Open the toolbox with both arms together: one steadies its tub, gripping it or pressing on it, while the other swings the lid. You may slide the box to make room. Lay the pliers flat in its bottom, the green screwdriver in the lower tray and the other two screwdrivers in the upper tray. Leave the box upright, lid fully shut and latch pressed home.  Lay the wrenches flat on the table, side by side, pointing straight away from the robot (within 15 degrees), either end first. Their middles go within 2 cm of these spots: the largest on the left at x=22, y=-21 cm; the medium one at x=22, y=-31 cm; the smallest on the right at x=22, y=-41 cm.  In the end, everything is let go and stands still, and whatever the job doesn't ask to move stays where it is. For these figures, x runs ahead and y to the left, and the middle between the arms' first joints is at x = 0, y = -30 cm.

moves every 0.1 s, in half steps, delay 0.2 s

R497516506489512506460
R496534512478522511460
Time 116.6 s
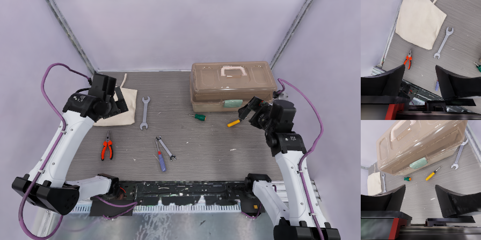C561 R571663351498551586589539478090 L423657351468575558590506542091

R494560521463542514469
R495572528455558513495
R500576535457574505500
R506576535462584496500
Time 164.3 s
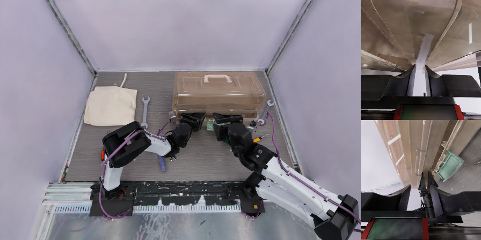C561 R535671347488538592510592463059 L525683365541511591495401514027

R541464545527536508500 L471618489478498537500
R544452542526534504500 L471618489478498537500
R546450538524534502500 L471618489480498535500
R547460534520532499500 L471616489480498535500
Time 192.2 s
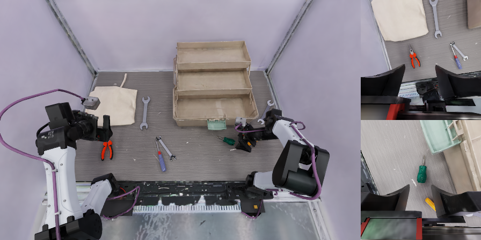C561 R565704335433571521533503594065 L414665333511575565599501483090

R482482513510502516500
R484484510508502513500
R489488506504502511500
R491490503503502509500
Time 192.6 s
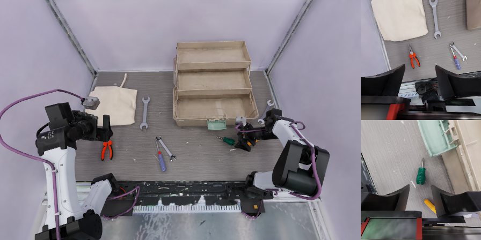C561 R564703337431568523533502594065 L414665333511575565599500484090

R492492501503502507500
R494492501503502507500
R494492501501502506500
R494492501501502506500
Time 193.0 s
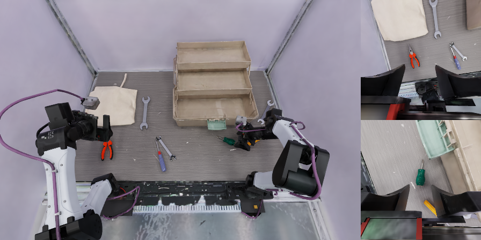C561 R564703337430567523533501594065 L414665333511575565599500484090

R494492501501502506500
R479500503503506507500
R467510505505510507500
R460522508505514509500
R459524514507516509500
R470524521505516509500
R476526522503514507500
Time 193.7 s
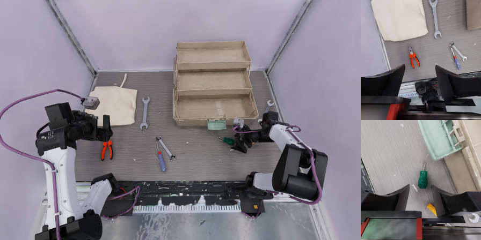C561 R560706336430567526537503593065 L414665333511575565599500484090

R482522525503510505500
R484526522504506503500
R487528518
R490530514
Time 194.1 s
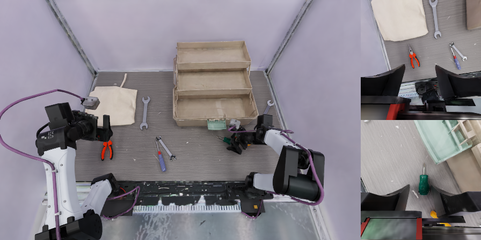C561 R557711337430565530542503591065 L414665333511575565599500484090

R494518513
R496510512
R498510502498502498460
R496510499496500497460
